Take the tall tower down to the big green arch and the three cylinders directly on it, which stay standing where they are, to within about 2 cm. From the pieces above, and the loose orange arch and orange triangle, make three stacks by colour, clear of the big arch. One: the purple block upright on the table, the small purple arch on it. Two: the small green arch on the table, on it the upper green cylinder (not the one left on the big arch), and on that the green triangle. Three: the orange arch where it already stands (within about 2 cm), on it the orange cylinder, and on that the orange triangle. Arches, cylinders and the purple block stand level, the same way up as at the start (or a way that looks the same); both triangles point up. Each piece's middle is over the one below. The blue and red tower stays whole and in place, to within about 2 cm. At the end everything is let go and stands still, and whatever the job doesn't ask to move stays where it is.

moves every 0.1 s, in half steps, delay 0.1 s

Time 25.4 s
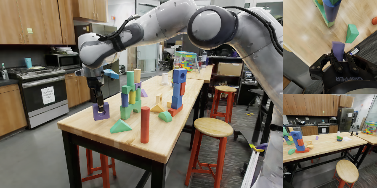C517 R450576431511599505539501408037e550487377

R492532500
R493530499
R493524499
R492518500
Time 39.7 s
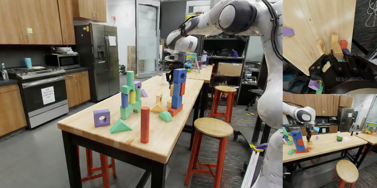C517 R552568499485597482579501439039e593475399

R494524511
R494518511
R493514510
R493510510
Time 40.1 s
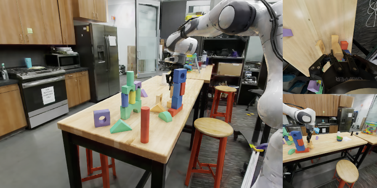C517 R552570499485597482579501439039e593475399

R493508510
R494508511
R494508511
R494508511
R494506511
R494502511
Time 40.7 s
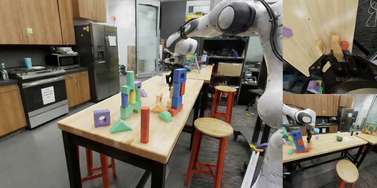C517 R552571499484597481579501439039e593476399

R496498510
R497496506
R499496501
R500496497
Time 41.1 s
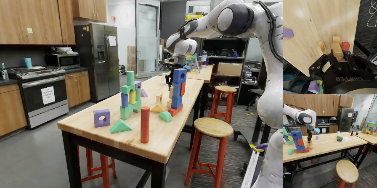C517 R551572500484597482579502439039e593477401

R500498494
R501498493
R501500493
R503500494
R501498496
hold
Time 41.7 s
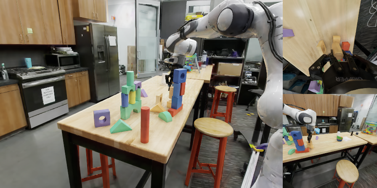C517 R551572500484597481579502439039e593477401

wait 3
R501508499
R503516500
R503522497499500499490
R503528497
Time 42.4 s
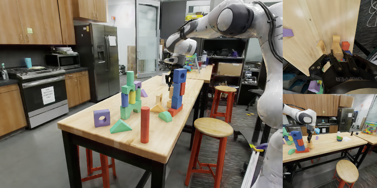C517 R551572500484597481579501439039e593477401

R503526497499500499490
R501522499
R503516500500500500528
R501512501500500500528
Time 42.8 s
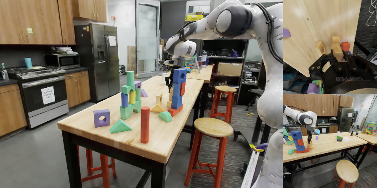C517 R551575499484596479579500439039e592478402

R501508501501500499528
R500506503501500499519
R500506503501500499509
R500506503
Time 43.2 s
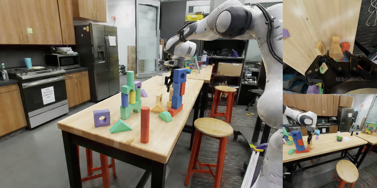C517 R551575499484596479579500439067e592478402

R503484506
R506464511
R503434514
R503410514
R483400508503502497500
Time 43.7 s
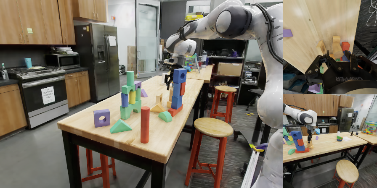C517 R551571501484596479580501439066e592478402

R466398500504502496500
R435406489506502492500
R411412479506502489500
R402430473506502489500
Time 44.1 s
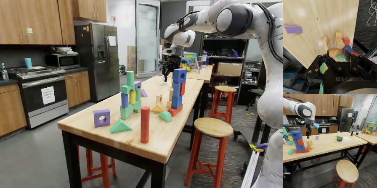C517 R545557502483597482580502439066e591478401

R407446472506502489500
R418456474507502490500
R427462472507504490500
R429462469507504490500
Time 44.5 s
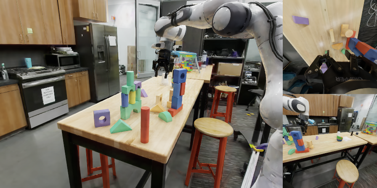C517 R527548497487598485580502440066e585477399

R429462466507504490500
R432460457507502490500
R435458452509502489500
R438456449509504489500
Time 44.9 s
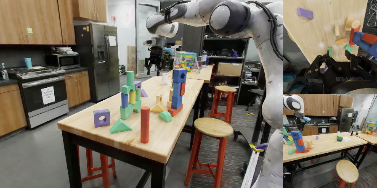C517 R516545493489599488580502440066e582477397

R441456440509504489500
R445456436507504490500
R449458432507504490500
R456458428507504490500
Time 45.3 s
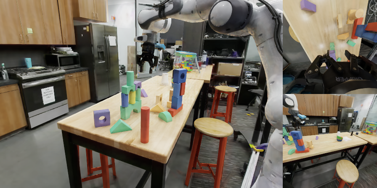C517 R505539485492599491580501440066e578475393

R461460424509504489500
R465462419509502489500
R468466414507502490500
R472466409507504490500
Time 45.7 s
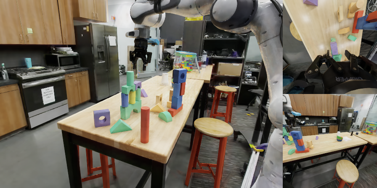C517 R495534476494600494580501440066e576473388

R476468414507504490500
R492478435506504492500
R496482442507504493500
R500486449506504494500
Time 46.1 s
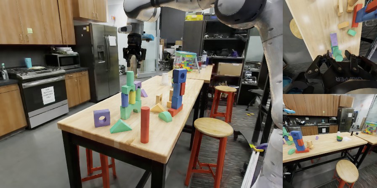C517 R488529465497600497580501440066e575470383

R500488452506504494500
R499488456506504494500
R500490460506504494500
R504492470504502496500
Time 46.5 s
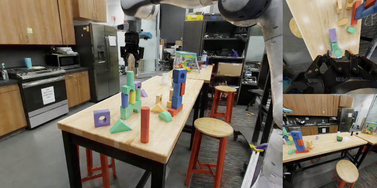C517 R486528459498600498580501440066e575469380

R509498475504502496500
R510504479504504496500
R510508479504504496500
R507510479506504494500
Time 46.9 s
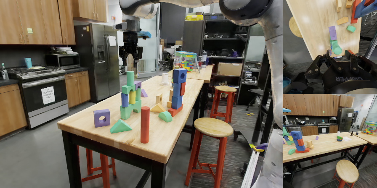C517 R485528457498600498580500440066e575468379

R506510480507502496500
R506506483506502497500
R507502487506504497500
R510500493507504499500
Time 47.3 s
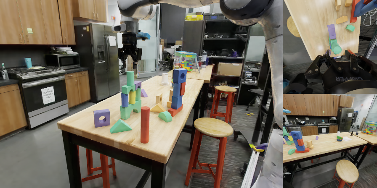C517 R484529455500600497580498440066e575468379

R508498494507504499500
R508498494506502500500
R508498494506502500500
R508498494
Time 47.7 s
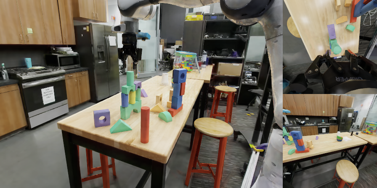C517 R484529455500600498580499440066e575468378

R507500496
R506502497
hold
hold
